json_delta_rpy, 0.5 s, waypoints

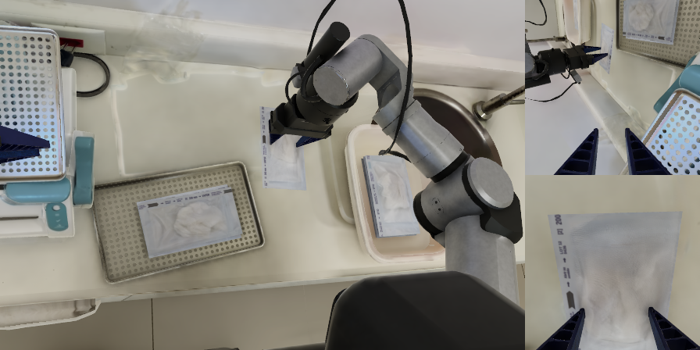R 460 -160 15, 0 1 -100, -6 -100 -1, 59. L 352 287 243, 15 -85 -51, -9 50 -86, 27. Camera 142 222 852, 26 -35 -90, -9 -94 34

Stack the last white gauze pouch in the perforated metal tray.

{"right": {"position": {"x": -22.9, "y": 27.1, "z": 52.1}, "rotation": {"roll": -0.2, "pitch": 0.4, "yaw": -6.0}, "grip": 0.18}, "left": {"position": {"x": -0.1, "y": -0.1, "z": -0.2}, "grip": 0.27}}
